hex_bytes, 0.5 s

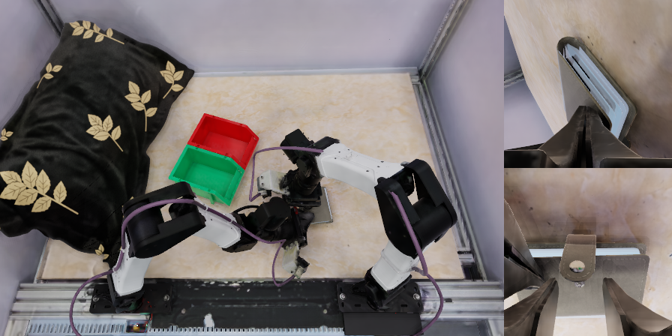R 109 903 407, -22 98 -1, -7 0 100, 33. L 121 922 364, 83 53 16, -52 85 -9, 0. Camera 953, -4 87 49, 100 4 0

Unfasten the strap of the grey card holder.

7F78017FE8008008009897FE8007FF800800800FF7
